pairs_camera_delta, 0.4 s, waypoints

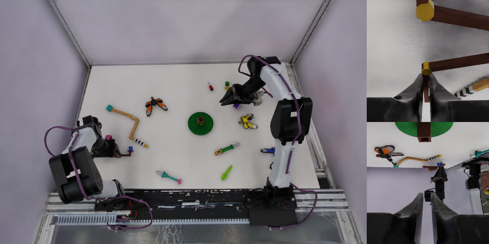R 175 -84 954, -56 51 65, 21 85 -49, 12. L -297 151 998, 4 47 88, 0 -88 47, 7. Camera 968, -3 -48 -88

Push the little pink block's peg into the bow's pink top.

R: position x=+0 y=+0 z=+0 rotation rx=-0.1 ry=-0.1 rz=+0.0 grip=-1 | L: position x=+2 y=+23 z=-5 rotation rx=-5.2 ry=-0.6 rz=-0.1 grip=-7
